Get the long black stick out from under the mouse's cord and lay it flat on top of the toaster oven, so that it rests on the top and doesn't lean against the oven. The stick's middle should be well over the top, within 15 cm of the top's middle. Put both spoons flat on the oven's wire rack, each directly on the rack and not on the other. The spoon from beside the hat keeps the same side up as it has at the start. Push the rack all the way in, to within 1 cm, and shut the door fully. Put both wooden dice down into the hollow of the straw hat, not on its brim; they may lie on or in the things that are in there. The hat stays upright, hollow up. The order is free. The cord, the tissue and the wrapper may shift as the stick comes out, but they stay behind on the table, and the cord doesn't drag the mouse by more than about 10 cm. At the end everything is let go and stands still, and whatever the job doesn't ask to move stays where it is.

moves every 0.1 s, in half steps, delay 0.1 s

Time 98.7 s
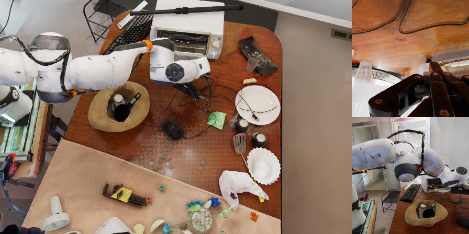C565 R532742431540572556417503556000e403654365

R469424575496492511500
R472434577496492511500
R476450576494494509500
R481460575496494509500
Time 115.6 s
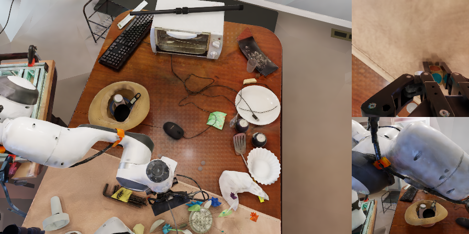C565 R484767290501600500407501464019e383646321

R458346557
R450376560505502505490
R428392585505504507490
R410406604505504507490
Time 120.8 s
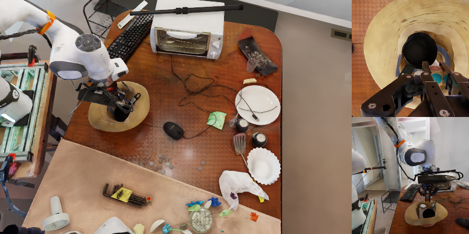C565 R434722372500600500403500524019e347578367

R503502504
R503502504
hold
hold
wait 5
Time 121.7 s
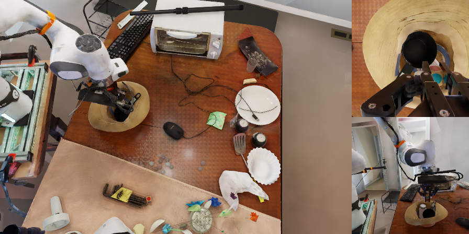C565 R434722373500600500403500524019e348578367

hold
hold
hold
hold
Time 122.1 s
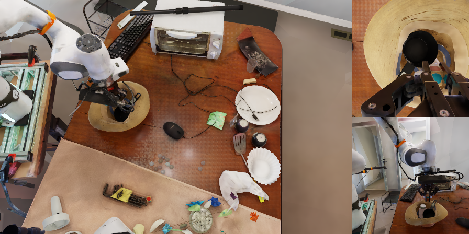C565 R435722373500600501403500523019e348579366

hold
R497530494
R497560493
R497580493
R496600503504506501490
R498606511504506501490
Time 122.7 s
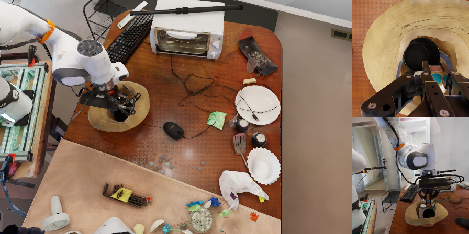C565 R434728370501600498402501521019e352581361

R502600512504506501490
R507572513502506502490
R508558511502506500490
R510548508
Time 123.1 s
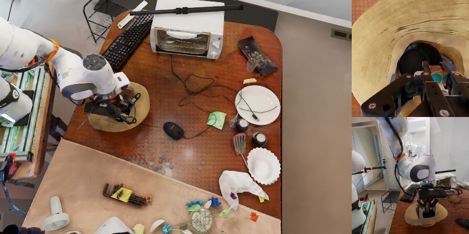C565 R433742371499600501402499521019e362588352

R509544504498506498490
R505538505
R505534505
R505528505
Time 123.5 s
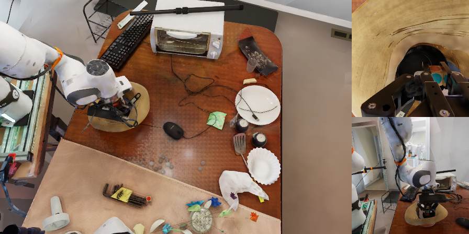C565 R434748371499600502402499522019e367592349

R505524503
R505524503
R505522503
R505522503
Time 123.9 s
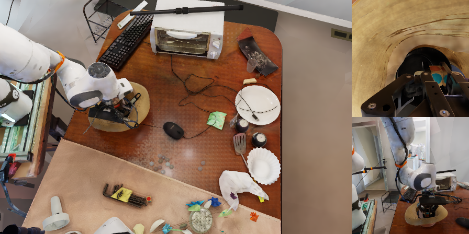C565 R434751371499600502402499522019e369594348

R505516503
R505510503
R504506501
hold
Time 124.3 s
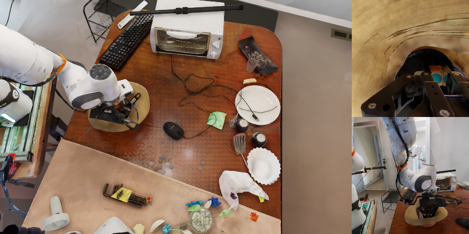C565 R434753371499600502402499522019e371596348

hold
hold
hold
hold
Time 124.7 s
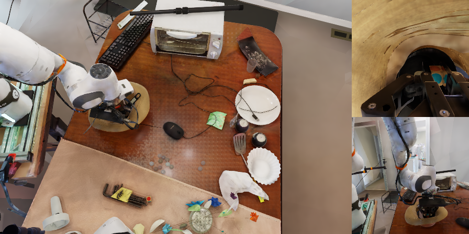C565 R434754372500600501403500524019e372596349

hold
hold
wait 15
R498498500500498500514
R498498500500498500507
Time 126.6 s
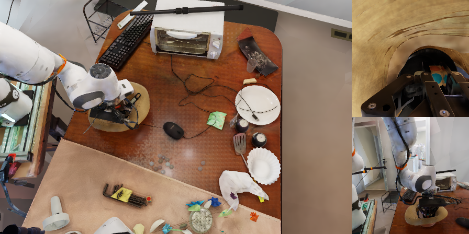C565 R435754371500600500403500524019e372596349

R498498500500498500507
hold
R496500501
R496500501
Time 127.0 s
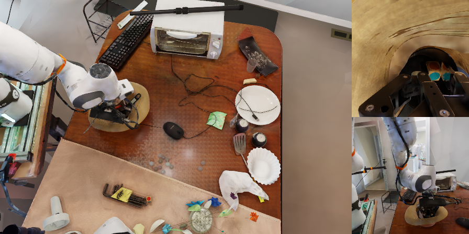C565 R435754371500600500403500524026e372596349

R496500501
hold
hold
hold
R498454500
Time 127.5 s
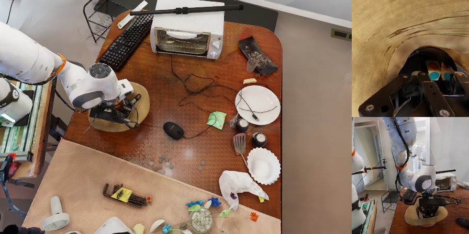C565 R434754371500600500403500523026e371595349

R498406500
R497364496
R492340487
R494348458493500503500
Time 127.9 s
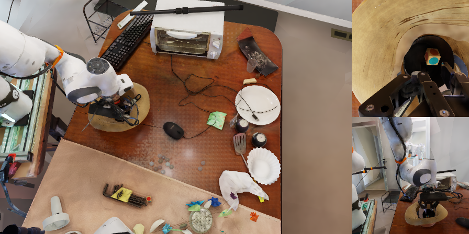C565 R436742373502600504403501523026e364590350

R500366433491500504500
R510416413493500503500
R521456406
R532488413
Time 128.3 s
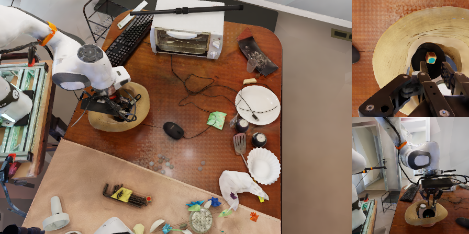C565 R437724363502600499403502522026e350580360

R532500443505502503500
R542508441507502503500
R547512438507502505500
R553516425507500505500
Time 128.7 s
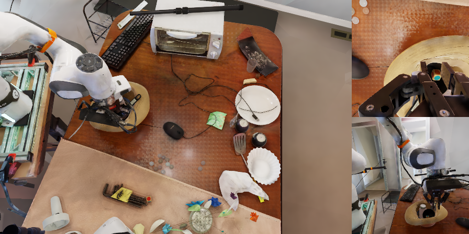C565 R439723352502600497403502523026e350581357

R548514442507500503500
R550518440509500502500
R551520435507502503500
R555520423507502503500e540542440
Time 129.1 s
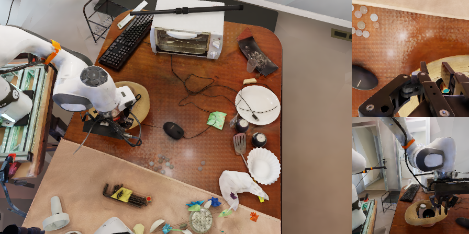C565 R444724342502600498403502523026e352584350

R547518438507502503500
R547522436507504505500
R549524436505506505500
R555524427505508505500
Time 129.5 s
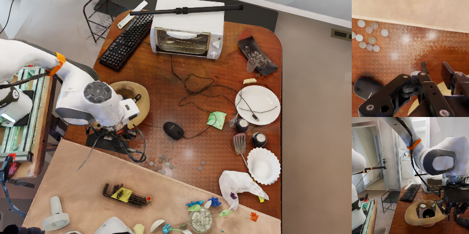C565 R448725330502600499403502525026e355587344

R548524442505506503500
R549528438505512503500
R551534434505520505500
R552536421503526506500
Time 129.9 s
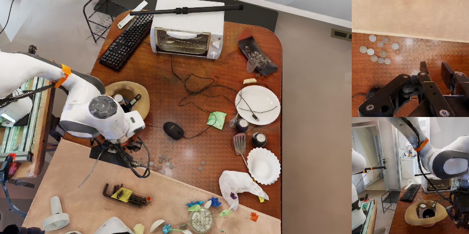C565 R453726320502600499404502529026e358591339

R556540418503538506500
R556546420503548506500
R551548435503556506506
R547548446503558506506
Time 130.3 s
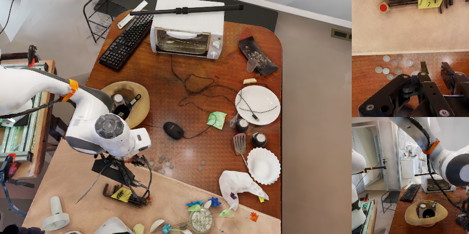C565 R458729308502600499410502543027e361597333

R543546457503560506506
R540544462503560506500
R536542465503562506500
R534542465503562506500
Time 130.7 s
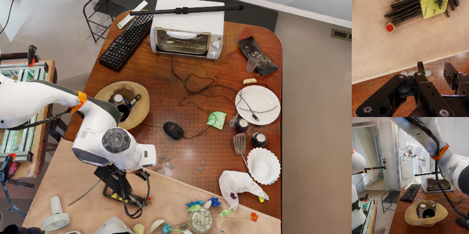C565 R462733300502600499425502566034e366602330

R534542465505562505500
R534542465505562505500
R534544465505562505506
R534544465503562506506
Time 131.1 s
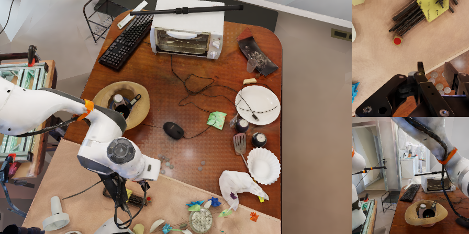C565 R465736294502600499445502584035e369607329

R532546465503562506505
R533546467503562506500
R531544470505560505500
R529542472505554505500
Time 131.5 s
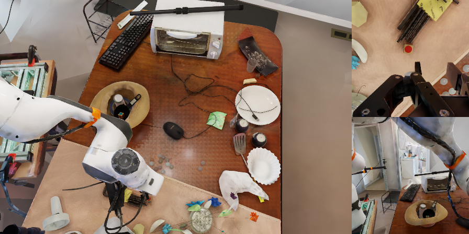C565 R468739288502600499471502596041e373612328

R526538477503546506500
R522534486503534506500e538542509
R519532492503528506500
R517530495503526506500
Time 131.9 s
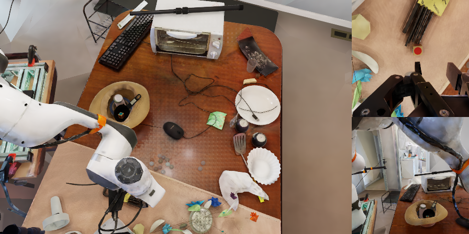C565 R470742284503600499489501599041e375616327

R517528493501528506500
R517528491503528507500
R515530491503530507500
R513528495503522506500
